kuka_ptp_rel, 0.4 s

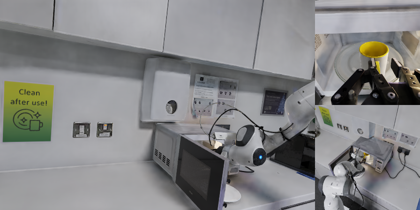R joints 20 8 -4 -126 -140 147 -27, 677 147 154, 96 -10 -28, -11 -99 -2, 37. Camera -123 937 480, 87 -49 -9, -48 -87 11

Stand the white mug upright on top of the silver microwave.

PTP_REL {A1 -1.03, A2 1.87, A3 -0.09, A4 3.14, A5 -0.10, A6 4.23, A7 -1.24}
GRIP(87.6)
